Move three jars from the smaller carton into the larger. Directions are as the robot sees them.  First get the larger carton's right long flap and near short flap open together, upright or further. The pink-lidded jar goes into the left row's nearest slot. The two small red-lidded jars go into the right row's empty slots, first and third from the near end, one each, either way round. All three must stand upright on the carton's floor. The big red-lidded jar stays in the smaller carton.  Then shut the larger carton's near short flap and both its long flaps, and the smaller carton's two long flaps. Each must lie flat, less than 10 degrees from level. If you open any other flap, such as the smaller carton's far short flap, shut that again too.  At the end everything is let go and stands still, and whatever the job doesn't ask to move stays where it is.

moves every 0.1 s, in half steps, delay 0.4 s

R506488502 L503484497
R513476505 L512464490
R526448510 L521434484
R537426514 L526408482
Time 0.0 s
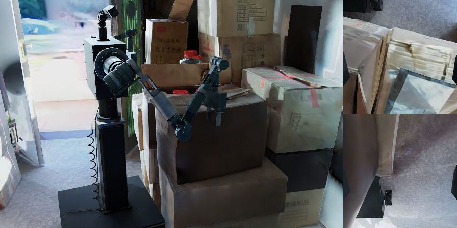C519 R549630604502600498536498407080e510626578 L430619807498600500458499591080e362577841

R543418517 L525424484
R543418517 L520450486
R532440512e535442505 L510476491
R519462507e522462498 L506492496
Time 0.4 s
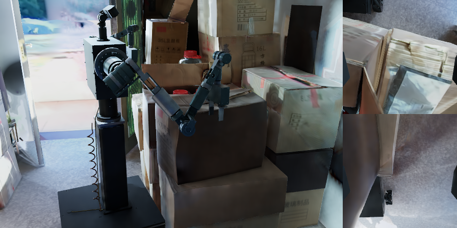C519 R554620606502600498535498407080e516619580 L432606805496600500457498590080e370577842

R508484501 L503498497e509508499
R504496501 L502498494e509508499
L503498493
L503498497
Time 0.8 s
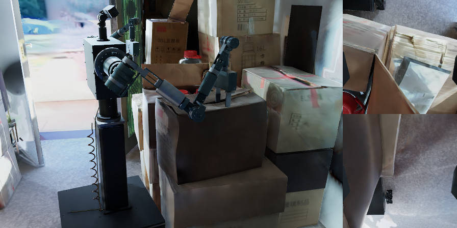C519 R561607608502600498536498407080e524607582 L434600804498600500458499591080e378576843

hold
hold
L502500494e504500500
L509500488497506501500e511496500
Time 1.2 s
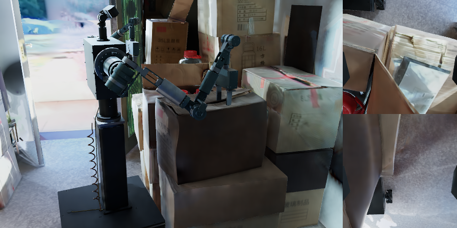C519 R561606609502600498536498407080e525606582 L434600804498600500458499591080e379576843

L517502479495512502500e517490500
L524502466492516503500e523484500
L527502457490520505500e532480500
L532502450488524504500e537474497
L535500443487526506500e544466498
L535500436486526508500e550458493
